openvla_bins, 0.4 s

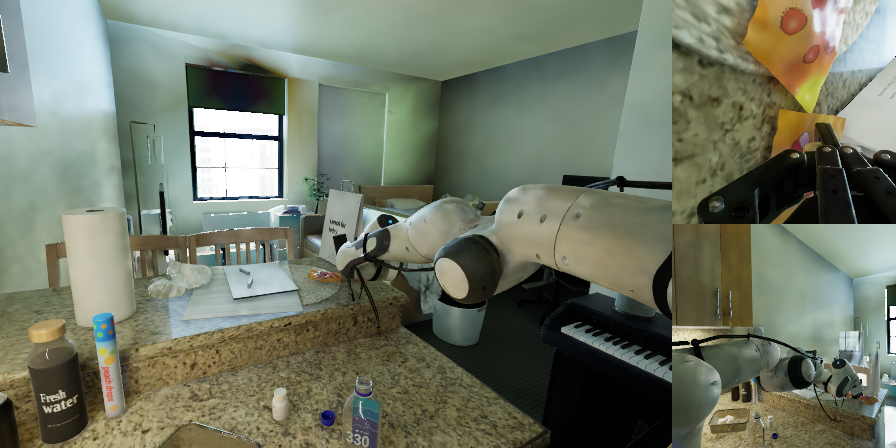R 51 164 1176, -29 49 83, -20 -87 45, 0. Camera 539, 3 -98 -19

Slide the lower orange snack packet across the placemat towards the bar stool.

128 130 128 128 128 128 0
